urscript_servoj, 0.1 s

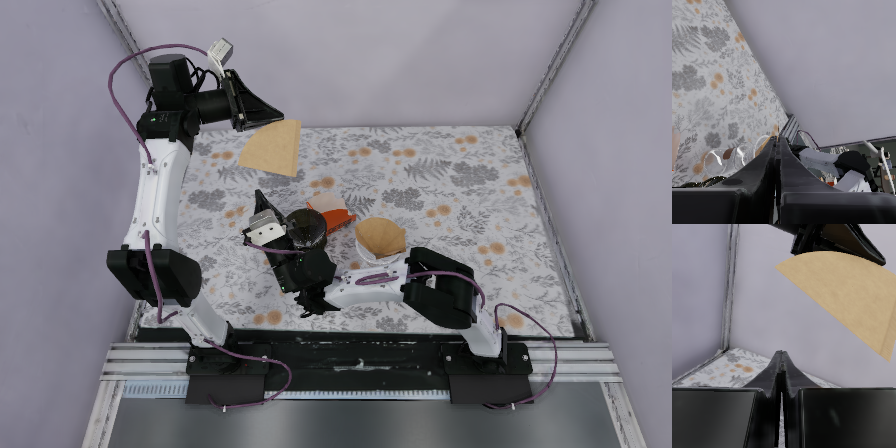R joints 76 119 80 78 43 -43, 254 187 347, 80 41 44, 35 -91 20, 0. L joints 0 98 112 -36 65 -35, 390 148 437, 40 -90 -15, -47 -35 81, 0. Camera -162 6 947, 50 4 -86, 1 -100 -4
servoj([1.3259, 2.0800, 1.4044, 1.3679, 0.7442, -0.7541]) # right
rq_move(255) # right
servoj([0.0024, 1.7142, 1.9503, -0.6206, 1.1296, -0.6109]) # left
rq_move(255) # left

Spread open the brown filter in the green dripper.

servoj([0.0012, 1.7246, 1.9588, -0.6263, 1.1253, -0.6063]) # left
